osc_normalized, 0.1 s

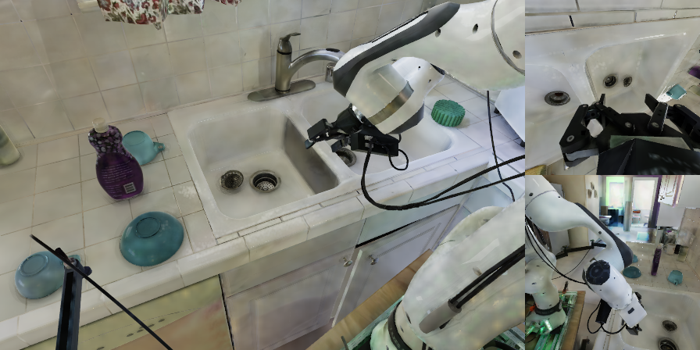R 449 -138 74, 48 26 -83, 24 88 42, 88. Camera -20 378 659, 58 -41 -71, -58 -81 0

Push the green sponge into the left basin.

[-0.009, -0.070, 0.002, -0.015, -0.016, -0.040, -1.00]
